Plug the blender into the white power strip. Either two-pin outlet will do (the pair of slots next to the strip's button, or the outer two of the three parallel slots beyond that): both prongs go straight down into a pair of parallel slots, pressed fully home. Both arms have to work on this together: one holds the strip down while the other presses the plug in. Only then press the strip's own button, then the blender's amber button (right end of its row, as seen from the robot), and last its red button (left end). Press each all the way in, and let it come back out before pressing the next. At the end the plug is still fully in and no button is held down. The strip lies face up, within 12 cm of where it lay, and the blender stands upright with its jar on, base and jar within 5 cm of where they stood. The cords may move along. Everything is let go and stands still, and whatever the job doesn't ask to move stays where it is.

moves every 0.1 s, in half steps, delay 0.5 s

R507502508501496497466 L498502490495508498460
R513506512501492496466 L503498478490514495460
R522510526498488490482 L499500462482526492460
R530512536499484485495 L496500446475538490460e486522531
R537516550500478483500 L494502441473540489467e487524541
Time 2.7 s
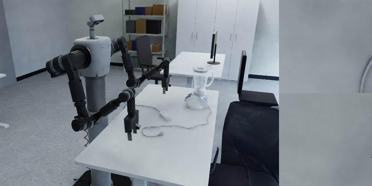C520 R490692588503600501467502405080e423673602 L558692789499600500467499406080e490670785

R547518560501472480500e482514515 L496504446472544487486
R548518563501472478500e481512511 L492504443472544487500
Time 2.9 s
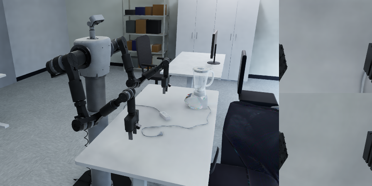C520 R491692589504600502469503405058e423673603 L558693788499600498463498407055e489671785

R548520562501472478500 L494504441470542487500
R546520562501472478500 L494506441471544489500e495516538
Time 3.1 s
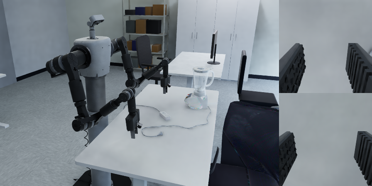C520 R495693593510599502475505403048e422674606 L557693781501599486448489415014e488673787

R546520564501474478500 L494506441473544489500e501516549
R546520564501474480500 L493508445473544489500
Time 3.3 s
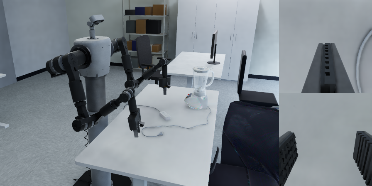C520 R500694600518598505485508401047e421676608 L556694775503597475434483427000e486675790

R549520565501472478500e484508508 L492508443471544489500
R548522563501472478500e484506504 L492508441471542489500
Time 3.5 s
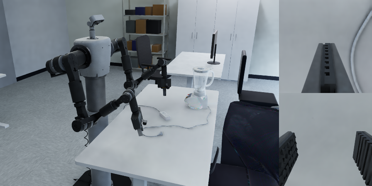C520 R505695605525597506493508401047e419677609 L555694770502594467424480438000e484676791

R543524561500472481500 L494508441470544487500e515502537
R543526561501474480500 L494510441471544489500e523500541
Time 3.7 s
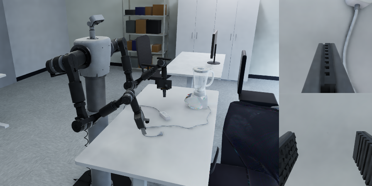C520 R512696613534593510507508401047e417678612 L554695762499588453412477459000e483678796

R545528560501474478500 L494514449474542488500
R539532554500478483500 L495518444473544489500
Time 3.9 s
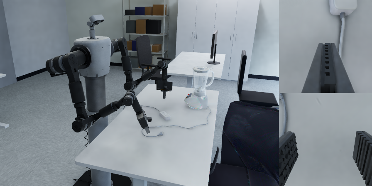C520 R518697621541590515518508402047e416679614 L553696756493583445405477478000e483679799

R529536545502480487500 L496518442473544489500
R520534531500486489500 L498520452478534491500
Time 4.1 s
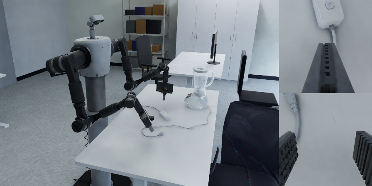C520 R523699627547586520529506404047e415680615 L552697749487576436402480497000e484679802

R511532517500492494500 L498522460481526494500e536484511
R504526511499494498500 L501514472488518496500e529486511
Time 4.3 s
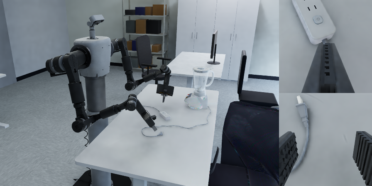C520 R527701632551583524536504407047e414681616 L550699745480572433402483511000e486679805

R503520508497496499500 L503510486495510498500
R501512504 L507500489497504497500
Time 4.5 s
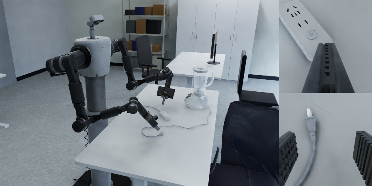C520 R532704639555578530546502411047e413681618 L549702737469564429406492534000e490677806

R500508500 L506496494
R499506498 L504494494
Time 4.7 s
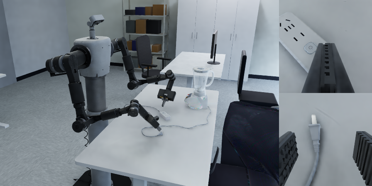C520 R533706640556577531548501412047e413681618 L548704734464560428409496542000e492676806

R497506499 L505494496
R497506499 L505494496
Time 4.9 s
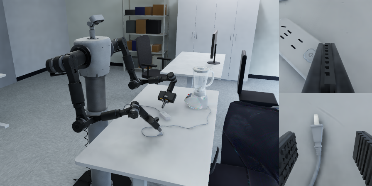C520 R534708642556576532550500413047e412682619 L548707732460558429412499548000e495675807

R499504498 L503496497
R499504498 L501496497
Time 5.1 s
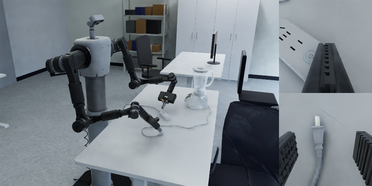C520 R534709642556576532550500413047e412682619 L548707731460558429412499548000e495675807

hold
hold
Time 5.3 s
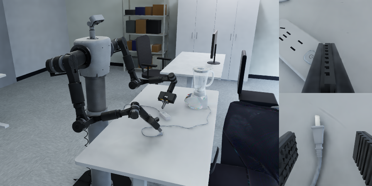C520 R534709642556576532550500413047e412682619 L548707731460558429412499548000e495675807

hold
R502508506502498499500 L496510495
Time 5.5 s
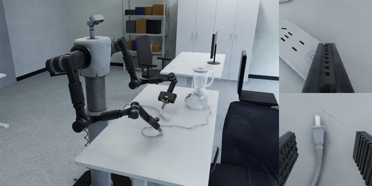C520 R534709642556576532550500413047e412682619 L548707731460558429412499548000e495675807

R503518509502496499500 L492520490500498500500
R505530515501494502500 L490524491501496502500
R507540521501492502500 L492528495
R508540516500494500493 L495522498
R506540511500498500493 L497514499
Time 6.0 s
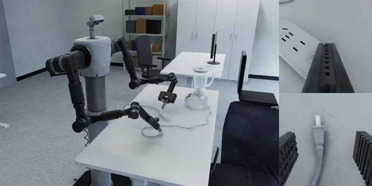C520 R535710642556576533551500414047e412682619 L549707731461558428412500548000e495675807

R502528506500498500489 L500510500e504502516
R501518504501500502490 L499510503e502502518
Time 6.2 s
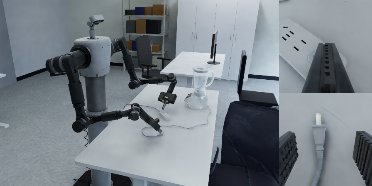C520 R535712643555576534552500415047e412682619 L548709730462558428412500547000e494675807

R501512502501500502486 L499510509
R501508502500500500489 L498508505
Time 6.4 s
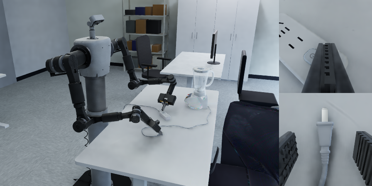C520 R536718645554576535555500416043e412682620 L547712730462558428411499546000e493676807

R500506500500500500473 L499506503
R494508500501500502475
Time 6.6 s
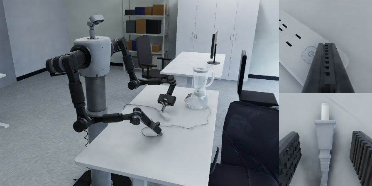C520 R536720646554576536555500417036e413682621 L547712728462557428412500547000e493676808

R498502501500500500487
R498502501500500500487
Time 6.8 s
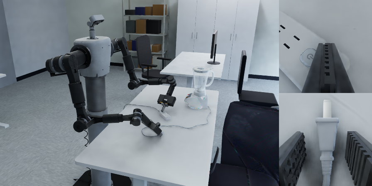C520 R537721646554576536555500417031e413682621 L547713729461557428412499547000e494676808

R498502501500500500487
hold
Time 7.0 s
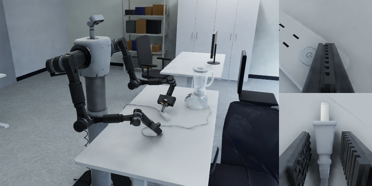C520 R538721646555576536555500416014e413682621 L547713729462557428412500547000e493676809

hold
hold
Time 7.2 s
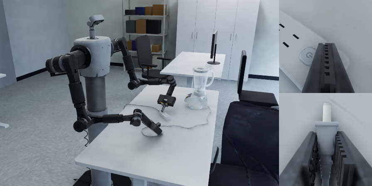C520 R538721646555575536555500416014e413682621 L547713729462557428412500547000e493676809

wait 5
R499484504
R500464506
R505446519488484490490
R512434532477468477490
R511444536471460472490
R510458533466456470500
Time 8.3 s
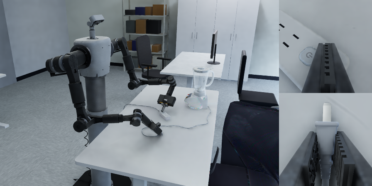C520 R537721646554576536555501416014e413682621 L547713729462557428412500547000e493676809

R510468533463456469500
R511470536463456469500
